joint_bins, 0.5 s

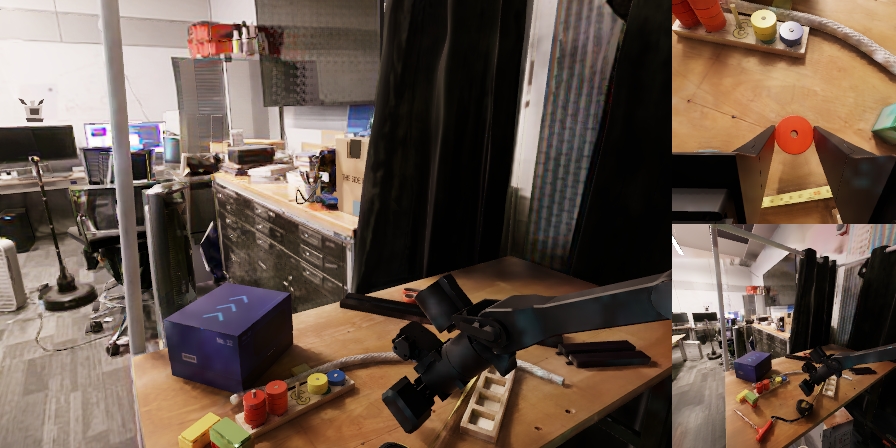R joints -3 89 57 -21 -5 -6, 401 -9 50, 61 5 -79, 8 -100 0, 33. Camera 51 462 506, 71 -65 -27, -68 -73 -2

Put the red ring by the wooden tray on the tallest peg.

132 139 144 123 130 131 81
